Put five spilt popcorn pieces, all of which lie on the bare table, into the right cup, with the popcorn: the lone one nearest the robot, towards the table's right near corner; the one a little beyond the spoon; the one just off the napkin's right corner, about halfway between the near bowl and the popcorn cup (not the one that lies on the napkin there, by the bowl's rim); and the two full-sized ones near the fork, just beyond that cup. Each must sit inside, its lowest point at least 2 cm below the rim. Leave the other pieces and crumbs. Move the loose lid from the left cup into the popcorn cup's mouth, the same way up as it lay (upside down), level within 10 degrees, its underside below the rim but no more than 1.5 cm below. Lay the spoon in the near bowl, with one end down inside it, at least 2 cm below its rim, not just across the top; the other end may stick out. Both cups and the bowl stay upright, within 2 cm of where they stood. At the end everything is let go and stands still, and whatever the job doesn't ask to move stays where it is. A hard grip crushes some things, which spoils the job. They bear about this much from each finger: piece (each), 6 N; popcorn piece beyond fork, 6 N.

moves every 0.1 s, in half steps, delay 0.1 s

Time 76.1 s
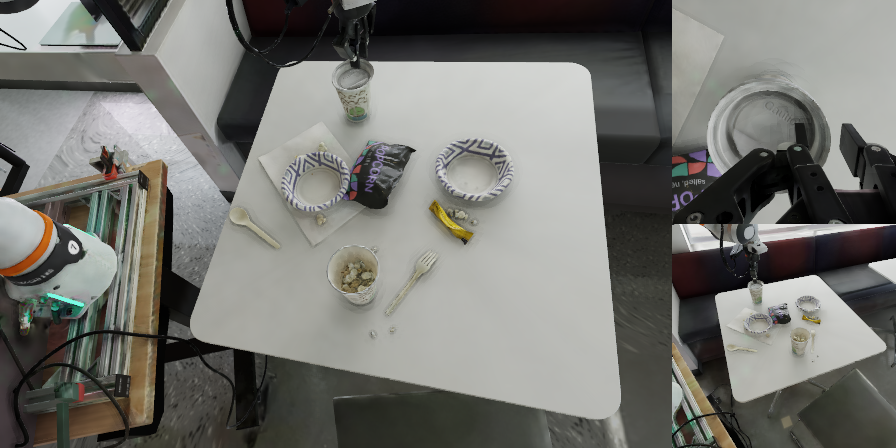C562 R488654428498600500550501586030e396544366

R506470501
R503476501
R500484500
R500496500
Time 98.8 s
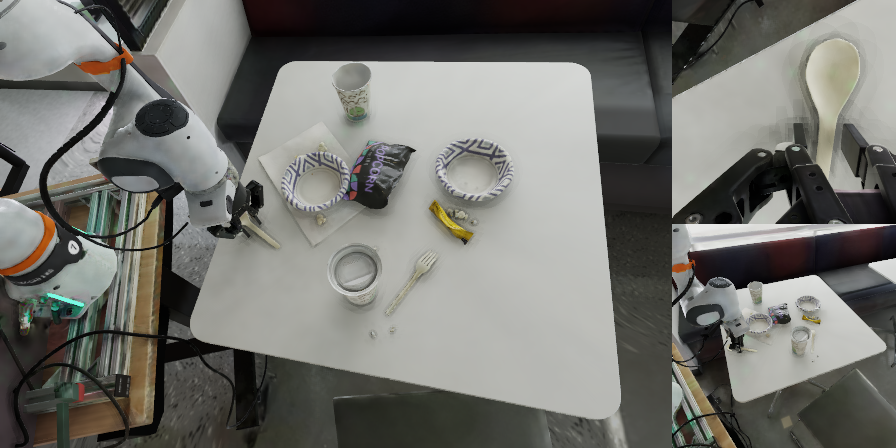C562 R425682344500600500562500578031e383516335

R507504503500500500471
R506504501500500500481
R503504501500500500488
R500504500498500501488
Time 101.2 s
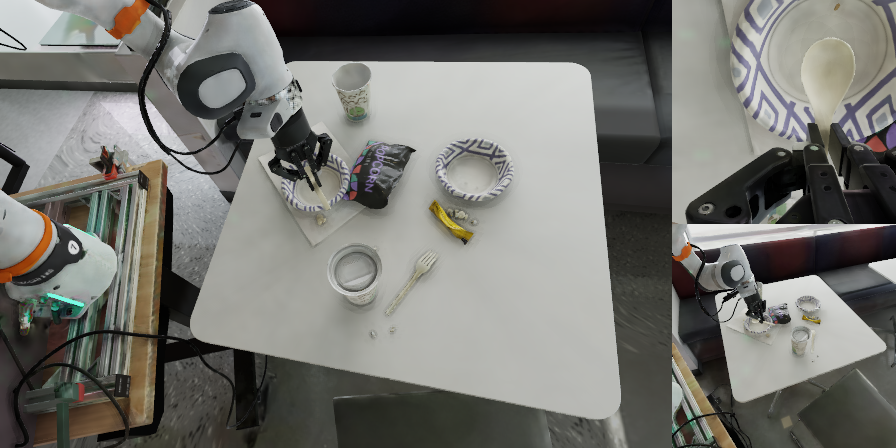C562 R463668358515595472590499544012e376522358

R500522504496508500490
R496518505498508501490
R496514505500508500490
R498512504502508499490
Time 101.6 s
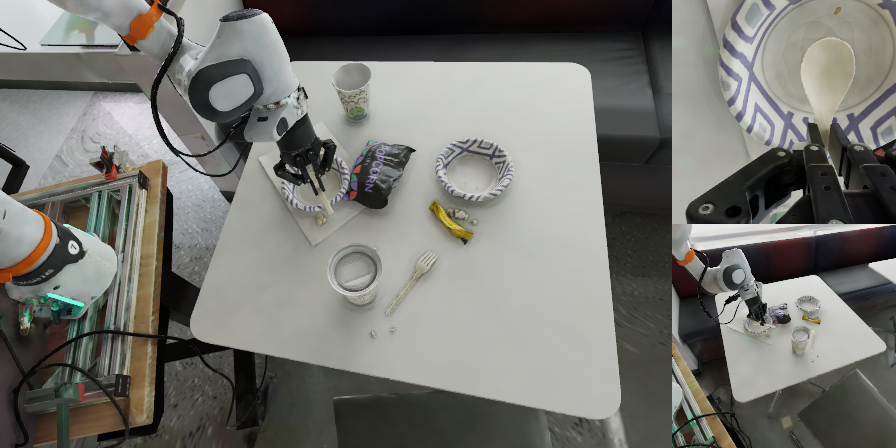C562 R463673358514594469590500543012e377526363

R499510506502506499490
R499512506502506499490
R499506506502506499490
R502502506503506498490
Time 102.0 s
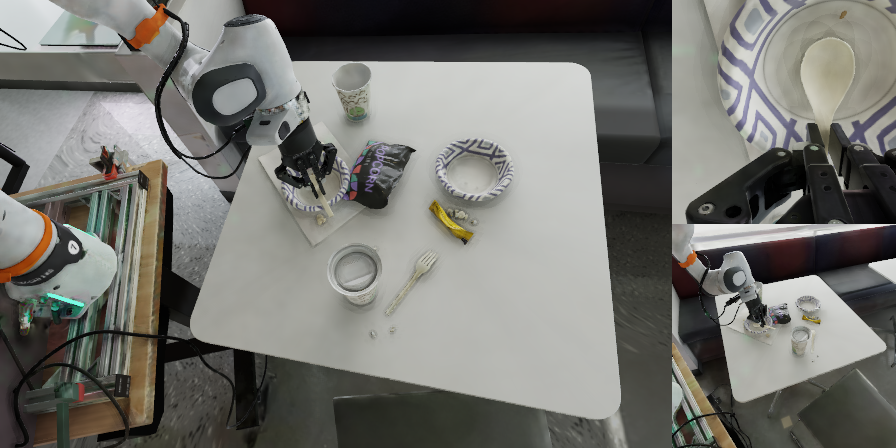C562 R463675358513594468591501542012e379527364

R502498506503506498490
R500496507503506498490
R500494507503506498490
R498494508
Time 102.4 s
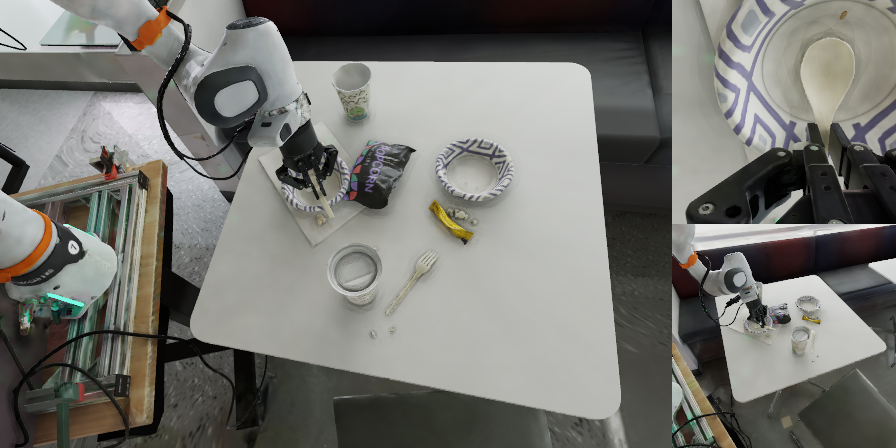C562 R463676358513594468591501542012e379528364

R497494507
R496494505
R497494502
R497494502
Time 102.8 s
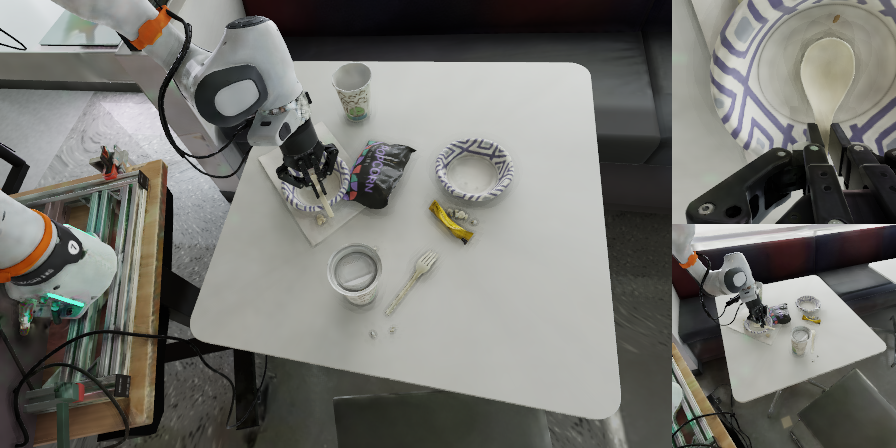C562 R463676359514594468592500540012e379528364

R497494502
R496494500
R496496500
R496498498
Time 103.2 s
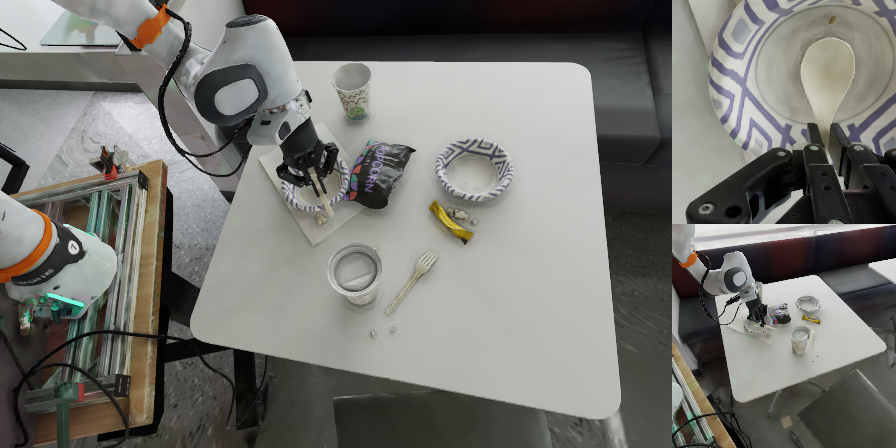C562 R463676359514594469592499539012e379528364

R495500496
R495500496
R495500496
R496500498
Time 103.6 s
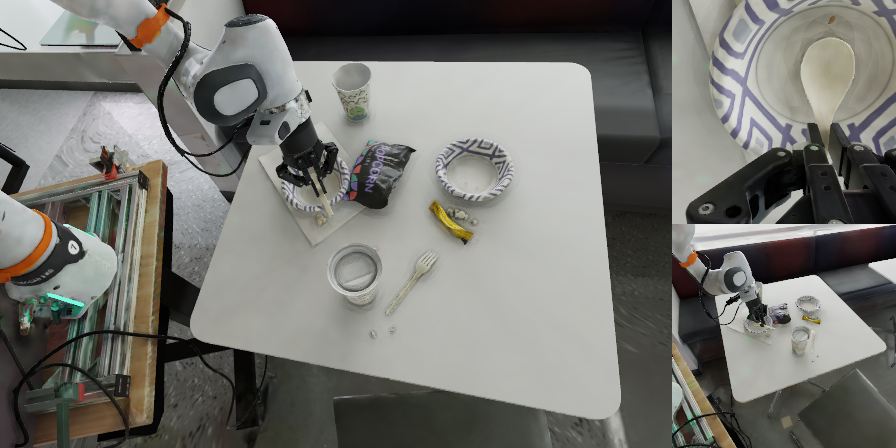C562 R463675359514594469592500539012e379528364

hold
hold
hold
R500498500498498501514
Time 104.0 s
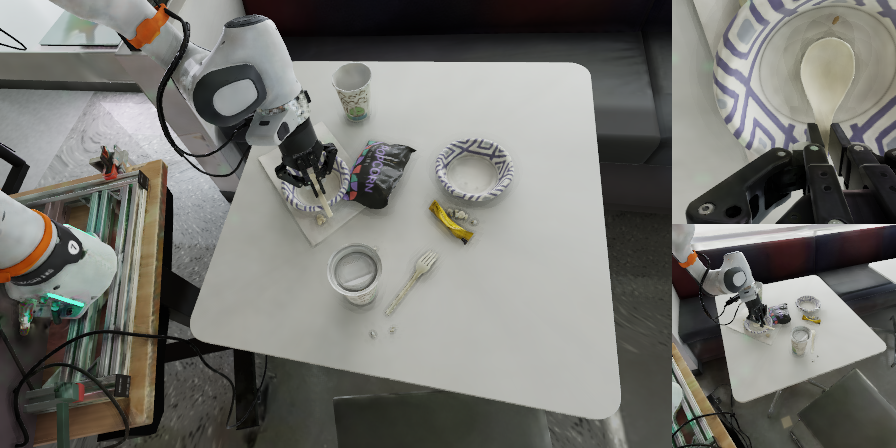C562 R463676359513594469592500539012e379527363

R500498500498498501512
R500498500500500500512
hold
hold
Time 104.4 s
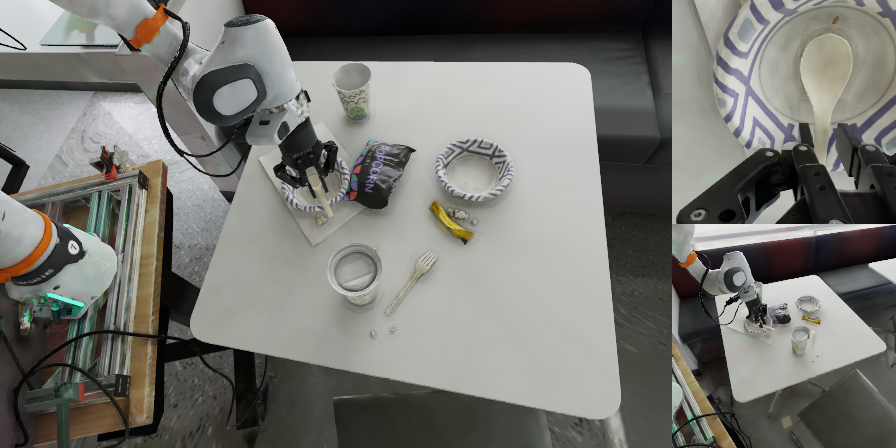C562 R463675359514594469592500540024e379527363

hold
R499488498
R499476498
R500444500
R499416503504500502500
R498394515513500506536
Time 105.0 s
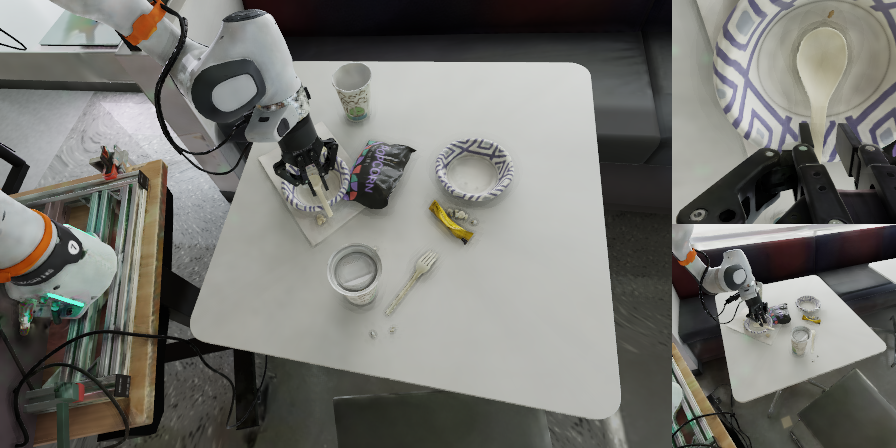C562 R464672359514594469592500540024e378525361

R497384525524500511536
R496388531530498514533
R497396533537498517524
R498414534537498517515
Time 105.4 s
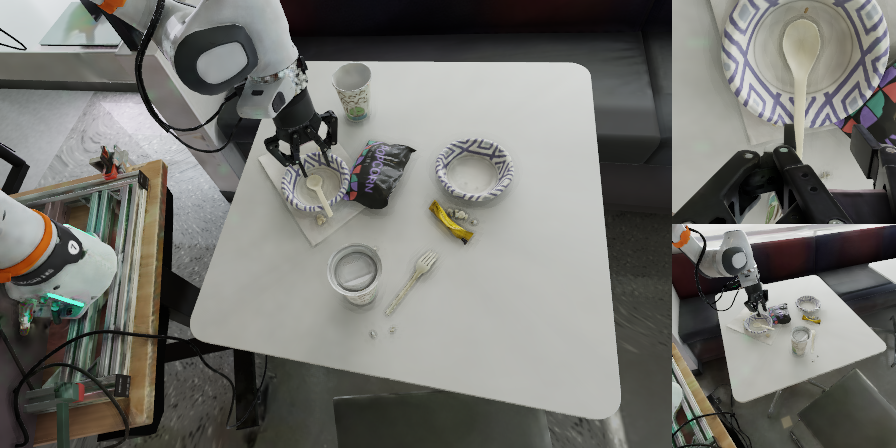C562 R465656362510597478592499539050e374516350

R501428535533498515505
R501444532526498512500
R503458531521498511500
R503474527515498509500
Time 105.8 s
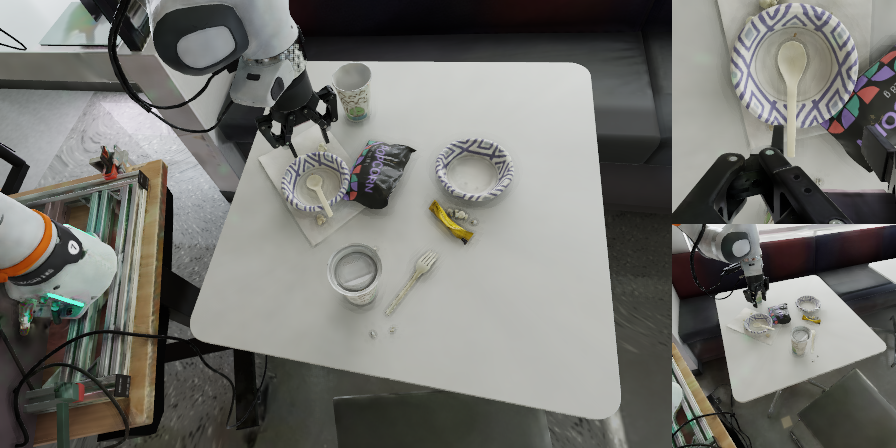C562 R465645365504600494592499539060e371511339

R504484521511498507500
R505494516506498506500
R506500513
R505504511
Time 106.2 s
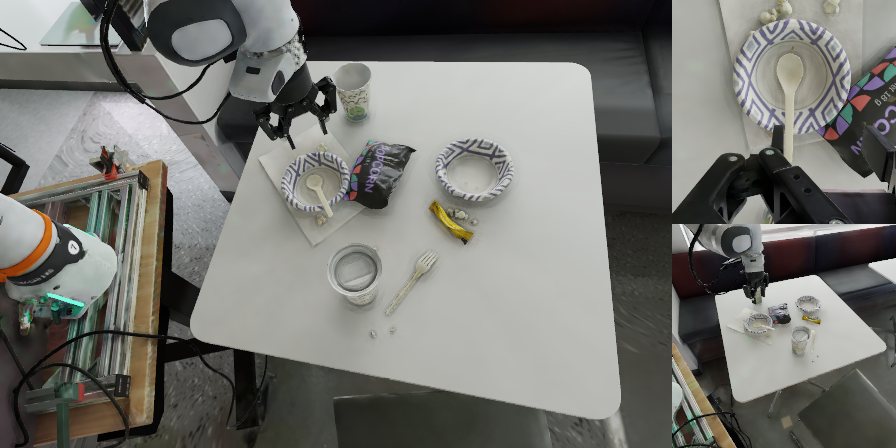C562 R464641367501600498592500540060e370510336

R505506511
R506506510
R506506510
R507506507
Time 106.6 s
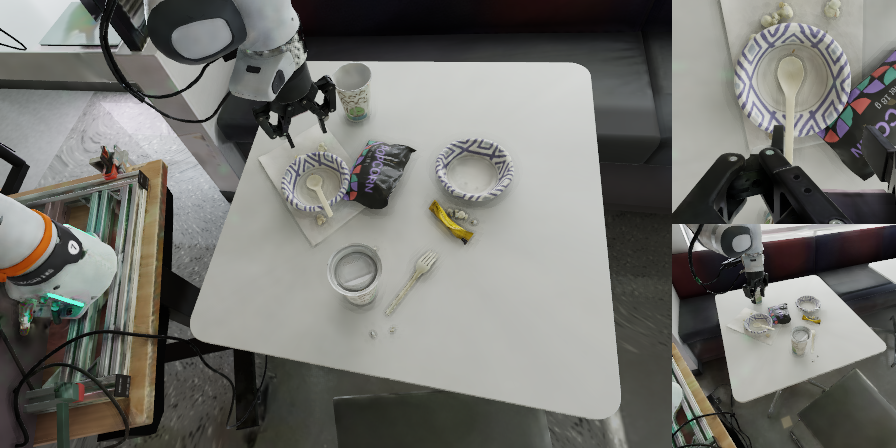C562 R464641368500600499592500540060e370510336

R509506504
R507508500
R506508498
R504506500
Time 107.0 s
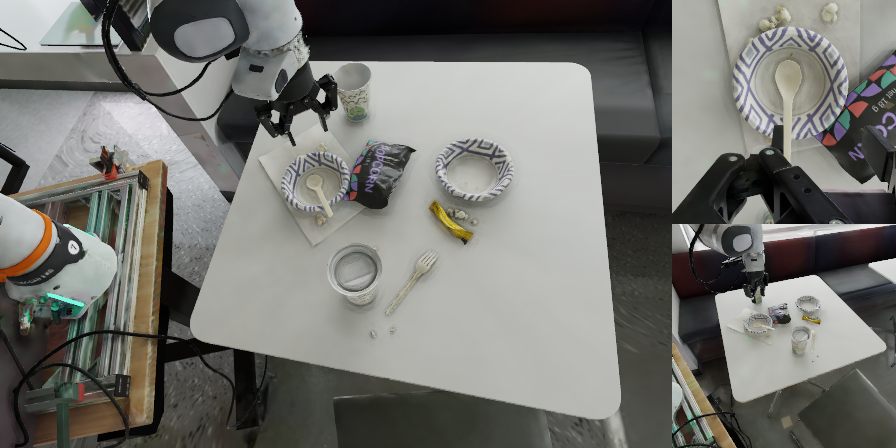C562 R465641368500600500592500540060e370510337

hold
hold
hold
hold
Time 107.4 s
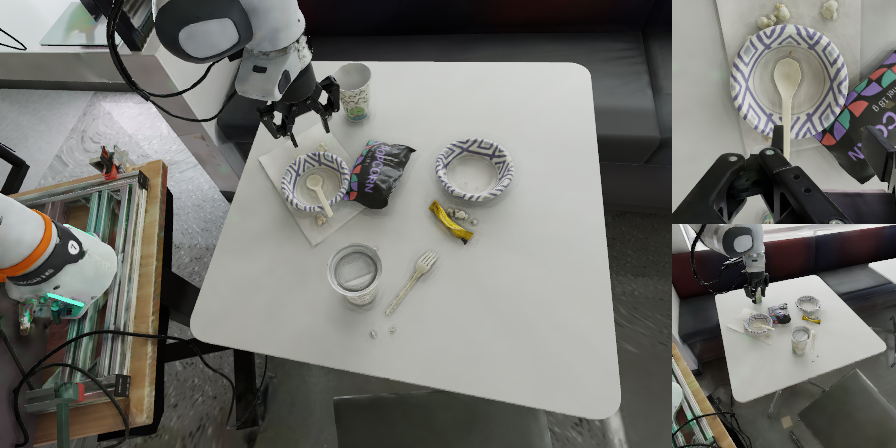C562 R465642368500600499592501540060e371511338

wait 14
R496500498
R496502498
R496502498
hold
hold
hold
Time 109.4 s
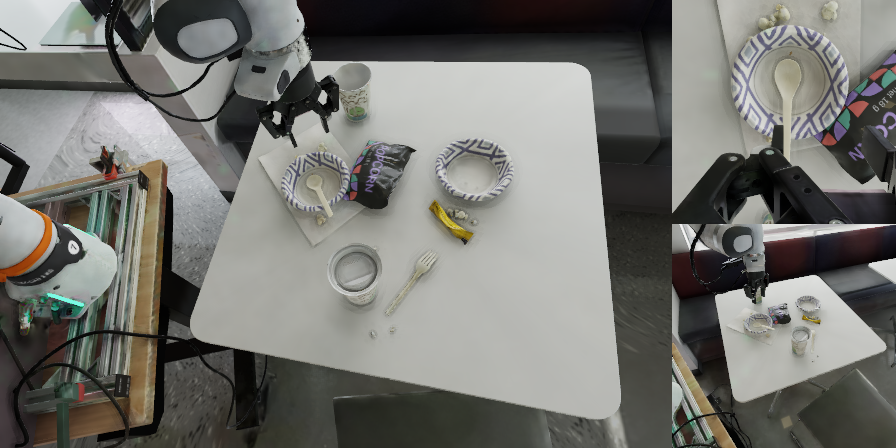C562 R465642368500600499592501540060e371511338

done
